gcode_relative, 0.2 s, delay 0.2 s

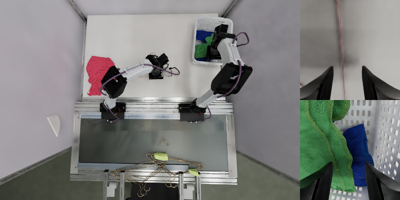R 379 -411 87, 10 -45 -89, -98 8 -15, 42. L 247 -3 29, -1 -15 -99, -100 -1 1, 36. Camera -6 -6 853, 8 3 -100, 1 -100 -3

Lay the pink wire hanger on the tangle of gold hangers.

T1 G91 G1 X0.9 Y15.2 Z31.1 A0.1 B0.1 C10.0 S52.3
T2 G91 G1 X-0.9 Y0.5 Z-6.5 A0.0 B0.0 C0.0 S36.4
